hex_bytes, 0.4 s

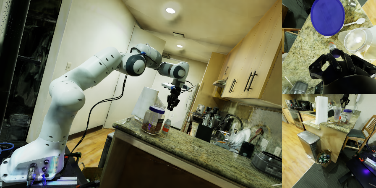R 271 140 1139, 3 100 6, -34 -5 94, 40. Camera 328, 3 9 100, 95 -30 0

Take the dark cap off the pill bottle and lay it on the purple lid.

7FF80581480180C80DFF6
